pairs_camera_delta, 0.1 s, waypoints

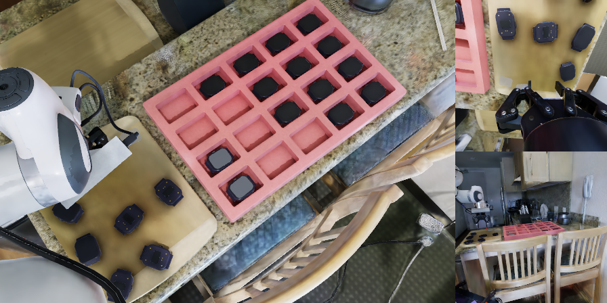R -288 39 812, -4 35 94, -71 64 -27, 66. Camera 848, 0 -35 -94

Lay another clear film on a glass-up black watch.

position x=-71 y=+8 z=-2 rotation rx=-0.6 ry=+2.8 rz=+0.5 grip=-1
